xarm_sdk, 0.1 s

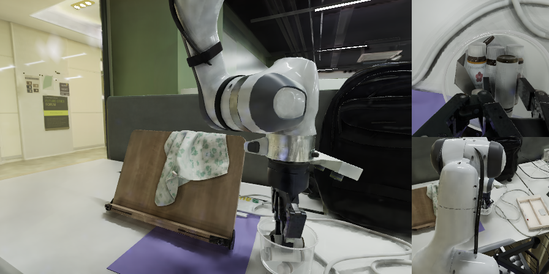R 513 -291 60, 0 0 -100, -92 -39 0, 40. Camera 82 -327 316, 89 44 -12, 45 -89 1
arm.set_servo_cartesian([512.5, -290.9, 60.2, -179.9, -0.1, -67.1])
arm.set_gripper_position(381)

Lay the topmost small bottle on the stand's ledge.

arm.set_servo_cartesian([511.2, -290.0, 62.8, -179.9, -0.1, -66.9])
arm.set_gripper_position(348)
